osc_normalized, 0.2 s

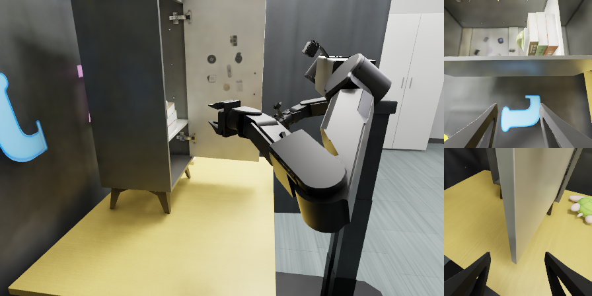R 207 -390 298, 81 41 -42, 46 -89 1, 64. L 395 123 493, 79 -61 1, 1 0 -100, 49. Camera 242 985 698, 13 -93 -34, -99 -14 0

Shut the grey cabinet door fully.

[0.118, -0.137, -0.049, -0.001, 0.001, 0.044, -0.28, 0.000, 0.000, 0.000, 0.000, 0.000, 0.000, 0.00]
